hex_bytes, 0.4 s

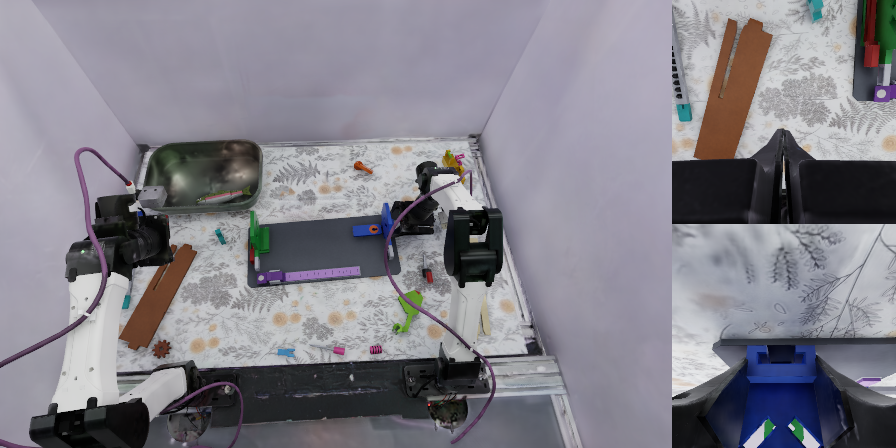R 177 943 506, -26 97 -3, 10 -1 -100, 52. L -368 740 335, -3 82 56, 100 0 6, 0. Camera 966, 1 88 48, 100 -1 0

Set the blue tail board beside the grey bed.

7CA8178117E5800811E17800800800800800800FFF
